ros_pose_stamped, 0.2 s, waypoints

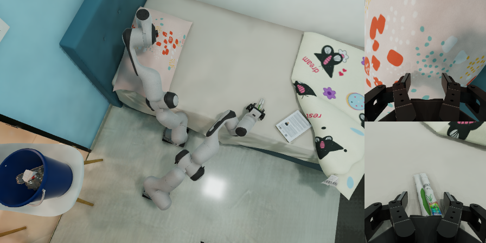R 513 537 239, 34 81 -47, 92 -39 0, 60. L -354 680 481, -14 23 -96, -87 -50 0, 51. Camera 151 -154 1742, -9 27 -96, 95 31 0
right_pose: {position: {x: 0.5134, y: 0.5366, z: 0.2386}, orientation: {x: -0.715, y: -0.475, z: -0.427, w: 0.284}}
right_gripper: {position: 0.0598}
left_pose: {position: {x: -0.3543, y: 0.6798, z: 0.4807}, orientation: {x: -0.857, y: 0.497, z: 0.119, w: 0.068}}
left_gripper: {position: 0.0511}

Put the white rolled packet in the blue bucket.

right_pose: {position: {x: 0.5174, y: 0.5350, z: 0.2345}, orientation: {x: -0.717, y: -0.474, z: -0.427, w: 0.282}}
right_gripper: {position: 0.0004}
left_pose: {position: {x: -0.3547, y: 0.6799, z: 0.4804}, orientation: {x: -0.857, y: 0.497, z: 0.119, w: 0.069}}
left_gripper: {position: 0.0510}
